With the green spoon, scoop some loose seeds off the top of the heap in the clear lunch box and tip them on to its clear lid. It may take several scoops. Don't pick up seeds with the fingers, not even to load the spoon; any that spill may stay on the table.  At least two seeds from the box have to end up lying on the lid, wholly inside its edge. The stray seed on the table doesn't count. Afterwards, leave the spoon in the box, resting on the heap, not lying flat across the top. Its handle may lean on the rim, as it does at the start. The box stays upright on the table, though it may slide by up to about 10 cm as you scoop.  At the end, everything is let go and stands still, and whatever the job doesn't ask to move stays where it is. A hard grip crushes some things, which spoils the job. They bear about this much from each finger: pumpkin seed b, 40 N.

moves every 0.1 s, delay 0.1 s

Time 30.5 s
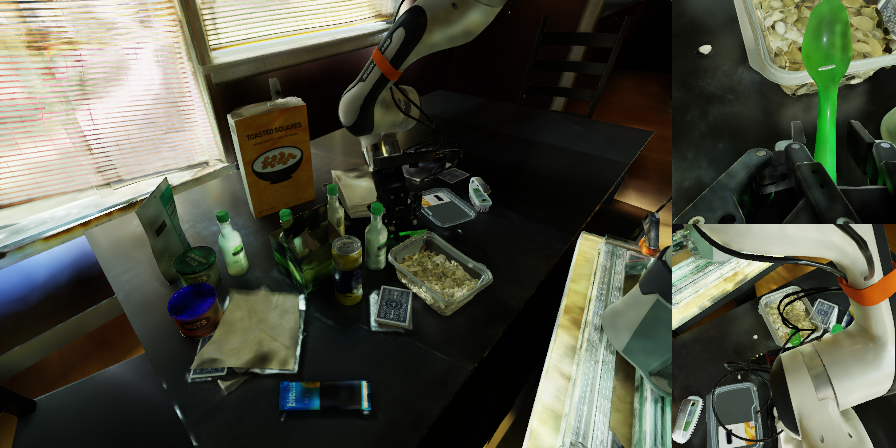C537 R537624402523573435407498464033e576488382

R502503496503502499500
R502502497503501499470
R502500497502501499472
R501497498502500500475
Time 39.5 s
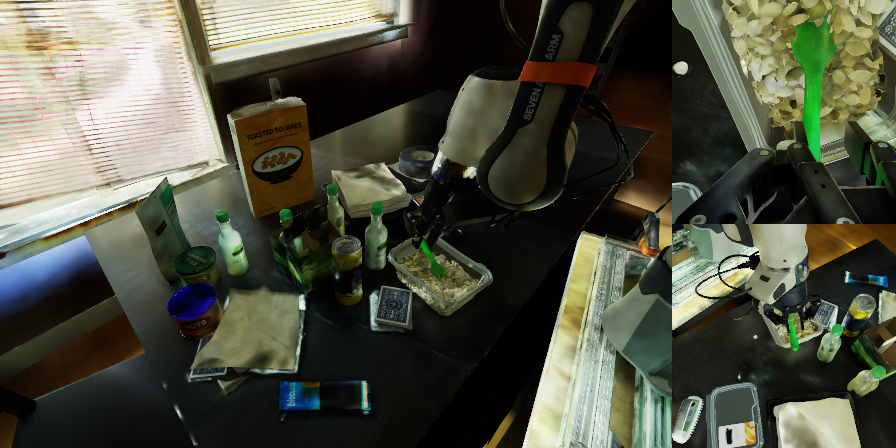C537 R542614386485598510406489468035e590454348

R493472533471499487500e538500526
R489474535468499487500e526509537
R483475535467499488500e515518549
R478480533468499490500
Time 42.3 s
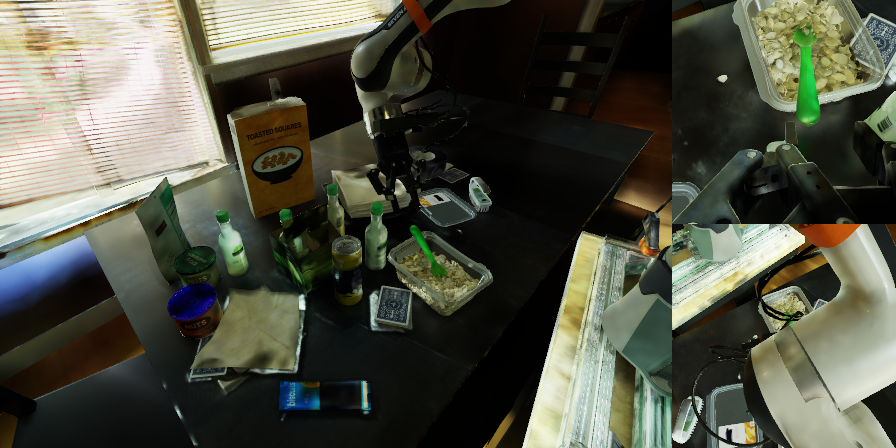C537 R537605405521574436405500468046e594481387

hold
hold
hold
hold
hold
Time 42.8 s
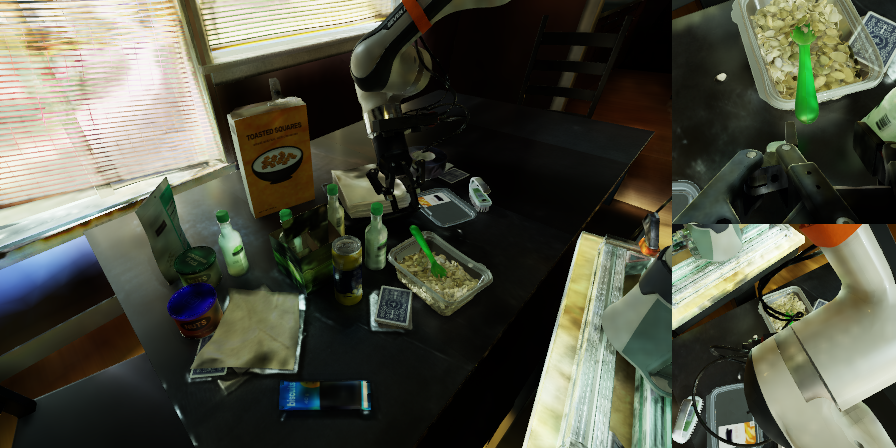C537 R536605406521574436405500468046e594481387

hold
R507510491500502500500
R513521483500504500500
R513520482500504500500
R513521479499504500500
R511519479
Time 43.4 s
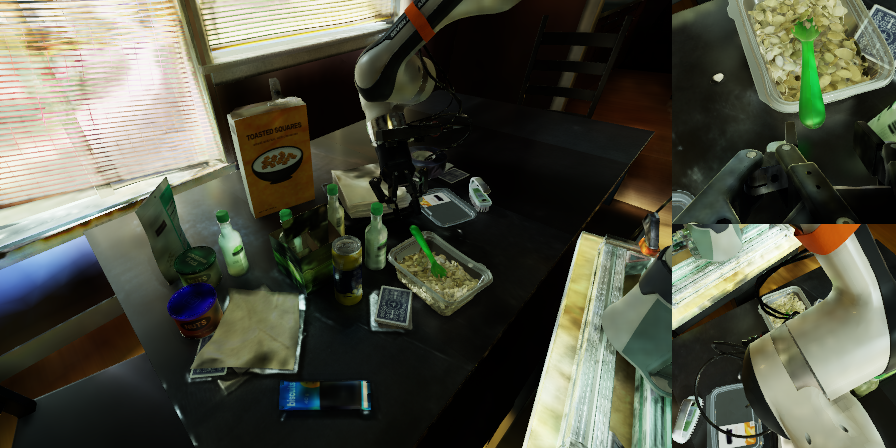C537 R538611403520575437405500470046e595481387

R508515482
R506511485
R504506490
R503503493
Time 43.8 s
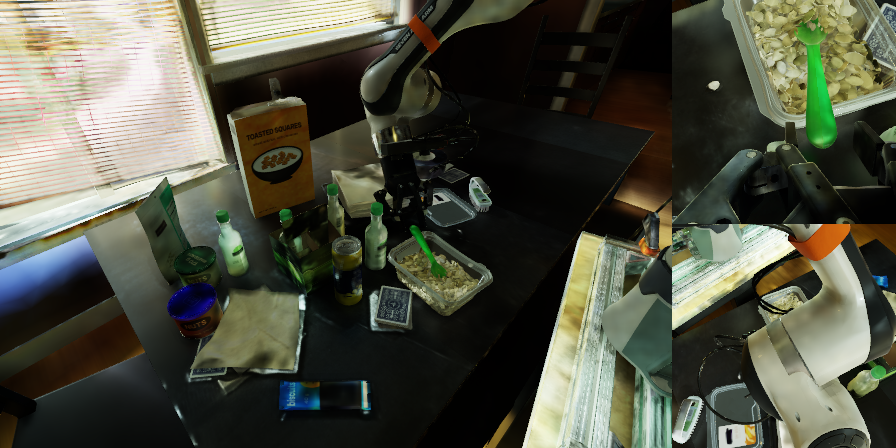C537 R540615398520575437404500471046e595481387

R502501496499501500493
R502501496499501500493
R502500497499501500491
R502501497
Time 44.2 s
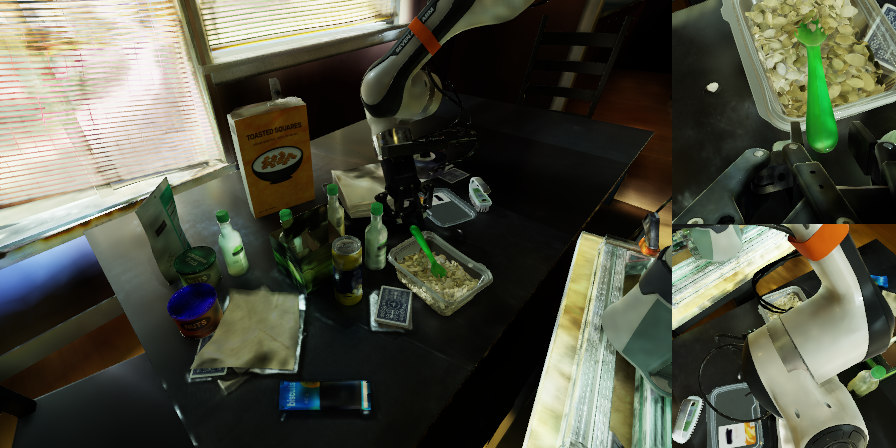C537 R540616398520575436404500471038e595481387

R502501497499501500462
R502501497499501500465
R502500497500501501468
R501500498500501501477
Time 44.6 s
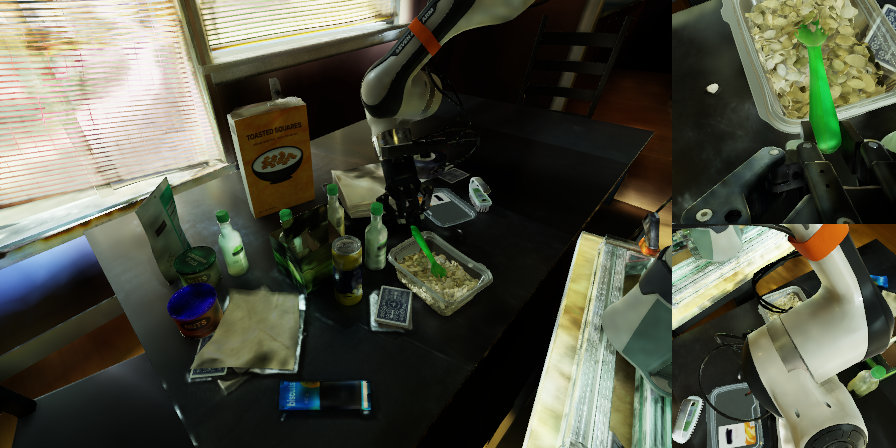C537 R540616397520574436404501471023e595481387

R501500498500501501478
R500500499500501501478
hold
hold
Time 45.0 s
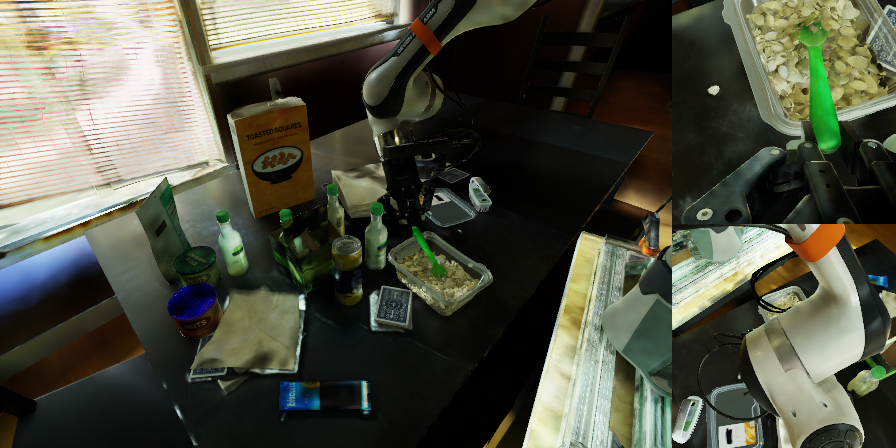C537 R541616397519574436404500471022e596481387

hold
hold
R498488500502500501490
R497476500504499501490
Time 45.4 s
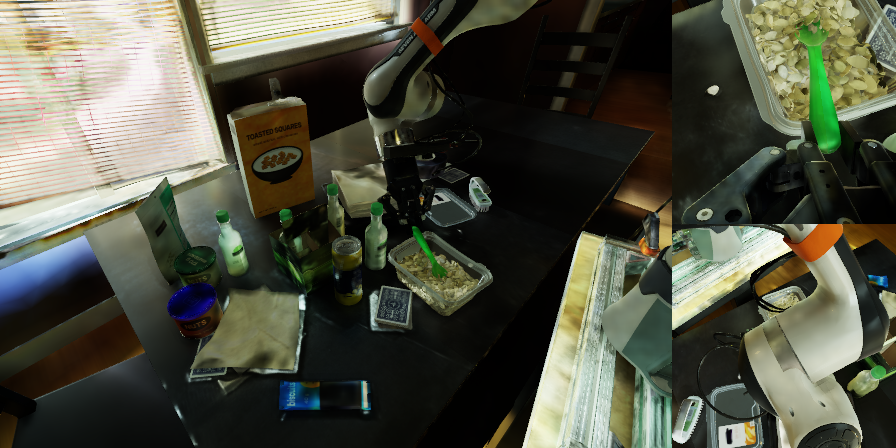C537 R541616397519575436404500472022e596481387

R495468506510497502490
R495463511516494503490
R497461514521493503490
R501462514524491503490
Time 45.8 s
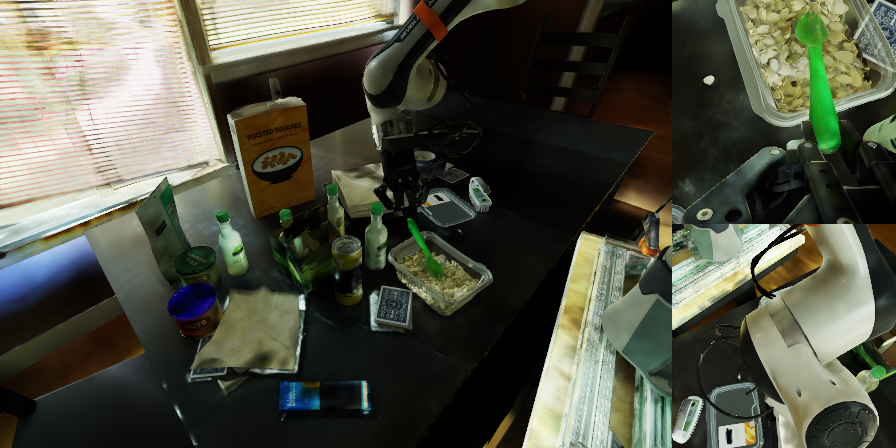C537 R537611399516581444405499470022e597475382

R505464514525491502490
R508467514525491502490
R509472513524491502490
R510477513522491502490
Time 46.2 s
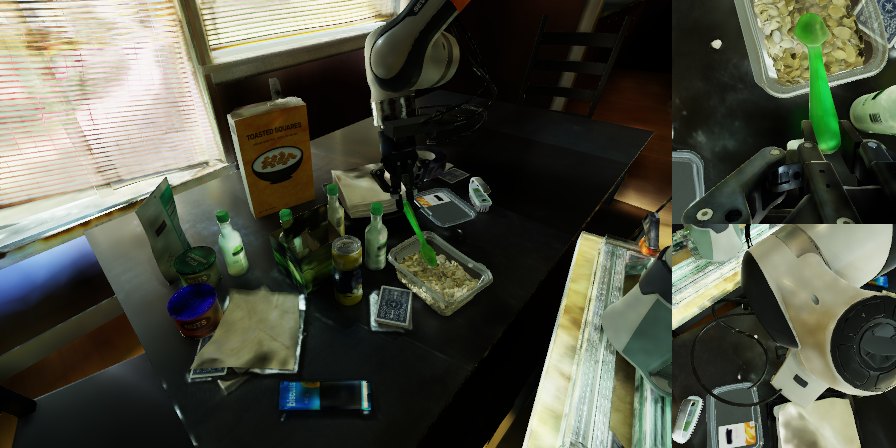C537 R535602404514593465407500464022e598463370

R510487509515493500490
R508494505509495499490
R505500504504497498490
R503504505502498497490
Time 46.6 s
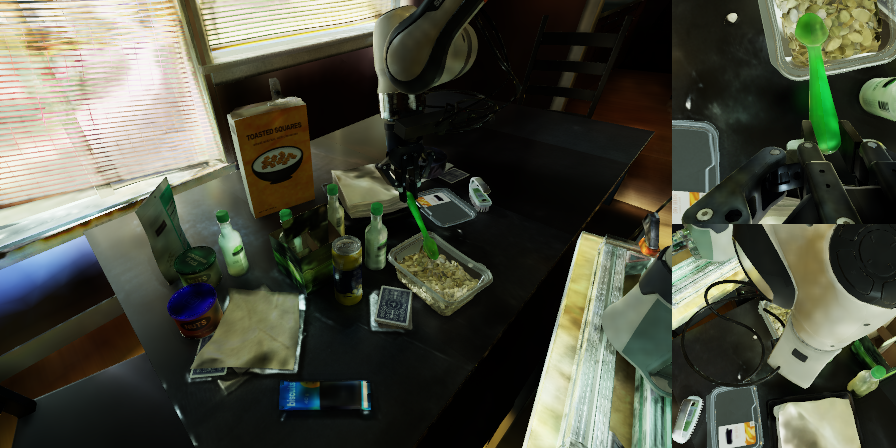C537 R537599406513597479409503460022e599458362

R501505506501498497490
R500504507501498497490
R498503506501498498490
R498502506
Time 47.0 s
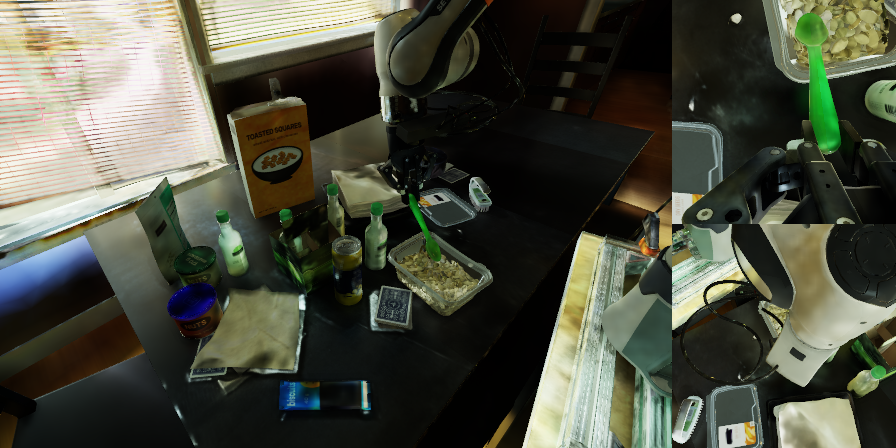C537 R538601406513597480409504459022e600458362

R497501506
R498501506
R498501506
R497500505
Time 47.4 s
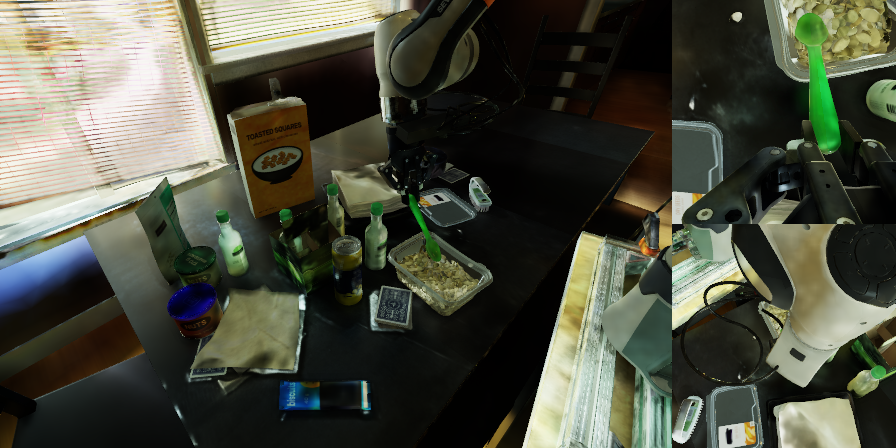C537 R539601406514597481409505459022e599458362

R496500505
R497499504
R498499503
hold
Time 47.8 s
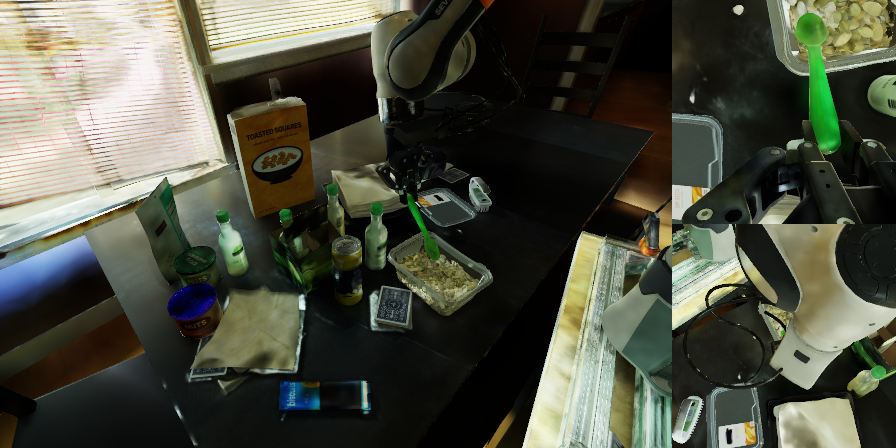C537 R538601407514597482409506458022e599458363

R502499499
R502499498
R502499498
R501499499
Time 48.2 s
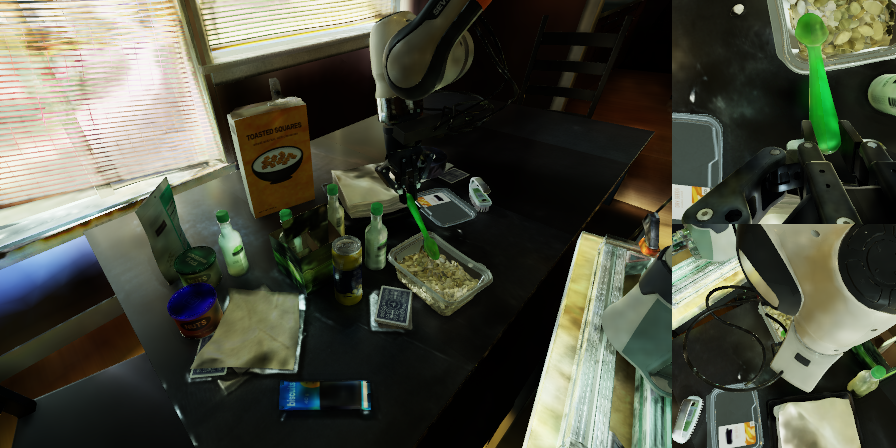C537 R538601407515597481409506458022e599459364

hold
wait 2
R500502500
R500505501501499501490
R500508501
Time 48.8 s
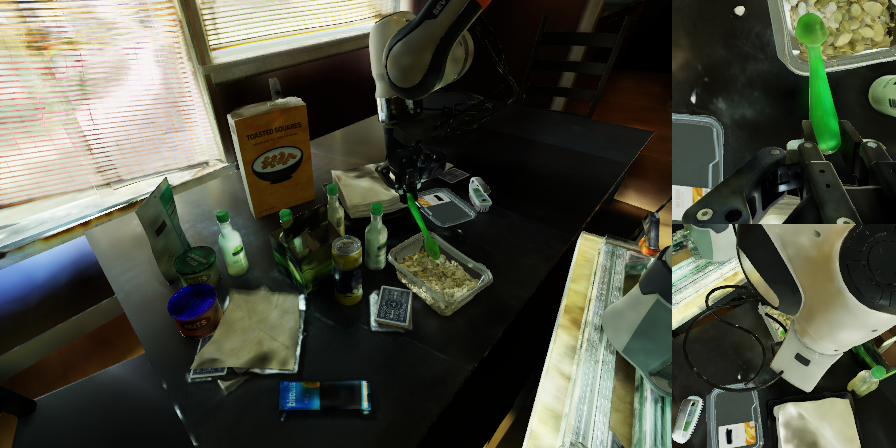C537 R538601407515597481410506458022e599459364

R500510501
R501511499500499500490
R501511498499499500490
R503512494496500499490
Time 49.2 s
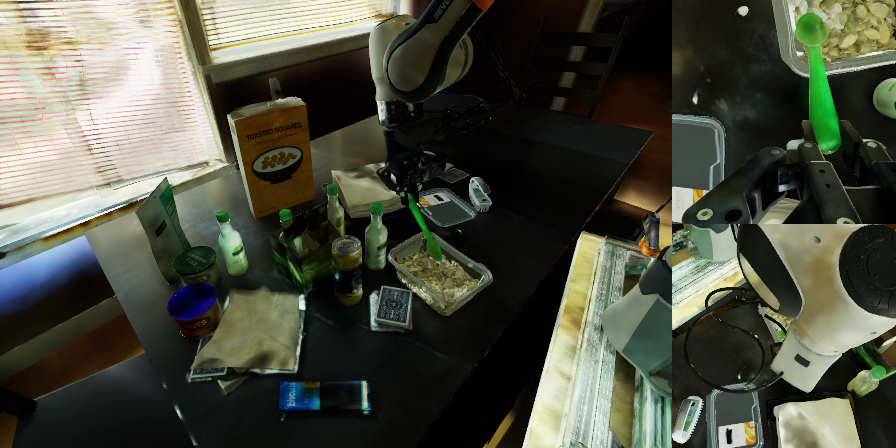C537 R539603407517597481410507457022e598459365

R506513491493500498490
R509514487492500497490
R510515485491500497490
R511513482493500498490
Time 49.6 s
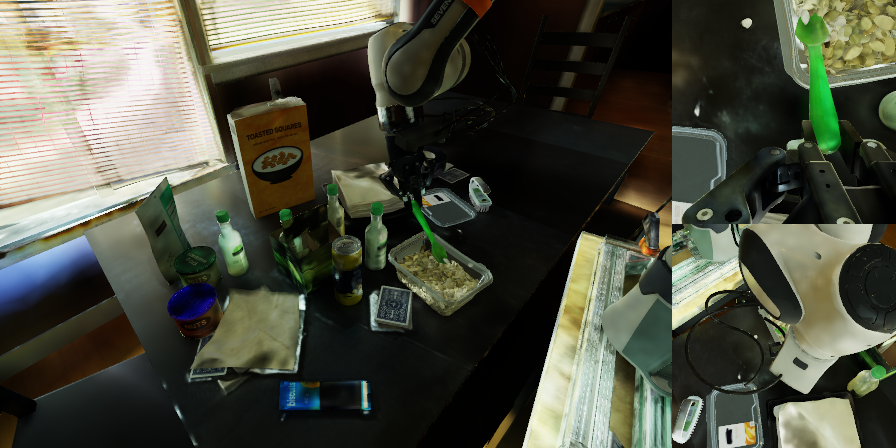C537 R541605405520595477410508457022e598461366

R512510480494500499490
R512507478495500500490
R514505476495500500490
R514500474494500500490
